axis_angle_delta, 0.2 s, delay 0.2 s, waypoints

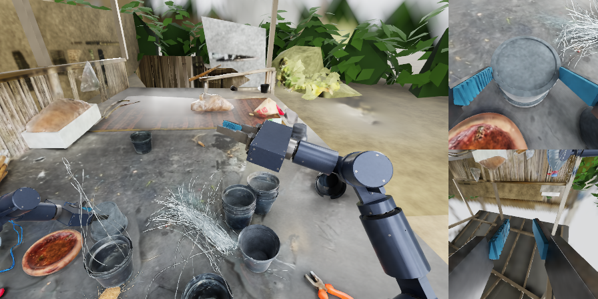R 637 -2 556, 37 92 17, -93 37 3, 32. L 763 512 118, 64 -32 -70, -43 -90 2, 91. Base. Camera 142 1 774, 87 0 -50, 0 -100 1

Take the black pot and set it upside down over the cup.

right position: 0.0 0.0 0.0; rotation: -0.06 1.00 0.04 0.5; gripper: 3.2
left position: 0.1 -0.1 -1.0; rotation: -0.65 -0.75 0.13 0.4; gripper: 8.0
base: 0.0 0.0 0.0
